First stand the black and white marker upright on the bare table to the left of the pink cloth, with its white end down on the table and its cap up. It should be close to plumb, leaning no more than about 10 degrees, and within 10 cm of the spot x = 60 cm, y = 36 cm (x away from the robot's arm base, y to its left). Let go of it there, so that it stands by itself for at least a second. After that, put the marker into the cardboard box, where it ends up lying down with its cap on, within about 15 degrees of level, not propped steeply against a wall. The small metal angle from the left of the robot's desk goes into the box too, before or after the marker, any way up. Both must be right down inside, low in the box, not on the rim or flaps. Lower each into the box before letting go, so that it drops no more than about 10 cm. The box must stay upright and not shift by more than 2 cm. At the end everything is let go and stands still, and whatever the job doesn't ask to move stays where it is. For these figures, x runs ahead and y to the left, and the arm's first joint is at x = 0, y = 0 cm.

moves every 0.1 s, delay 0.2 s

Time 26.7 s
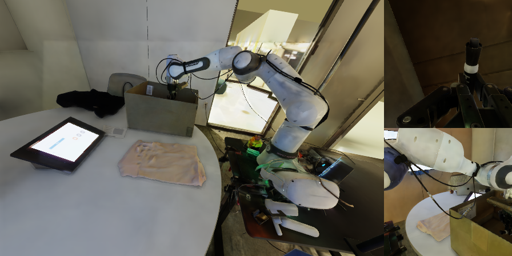C532 R472603488505600501469503405017e571511425

R489539496498497504490
R487525498499497505490
R487514498499497505490
R487508498499497505490
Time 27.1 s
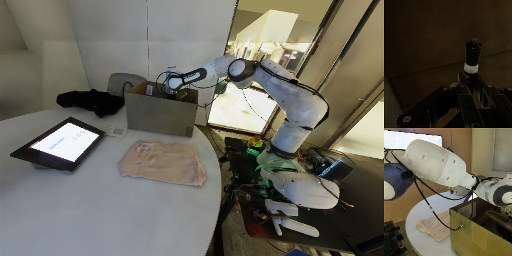C532 R473617487505600500469502405017e569517426

R488506498499497504529
R488506498499497504529
R489507497499497504528
R490509496499497504519
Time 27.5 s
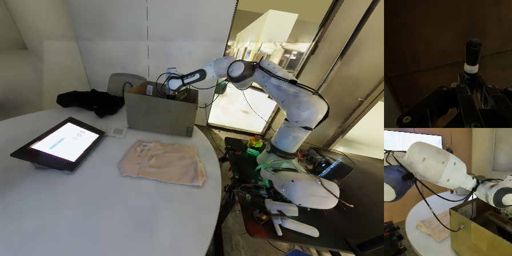C532 R472616488504600500469502405026e569518426

R491509496499498503511
R493507496499498503500
R495503497
R497499498
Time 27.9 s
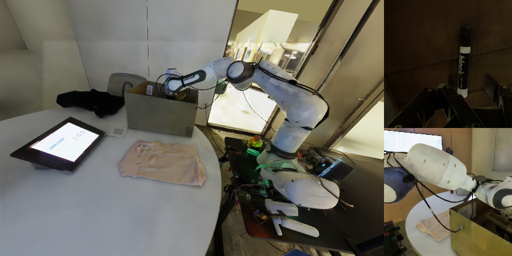C532 R470619487502600501471501404046e568519426

R499497499
R500497500
R501498500
R502499500
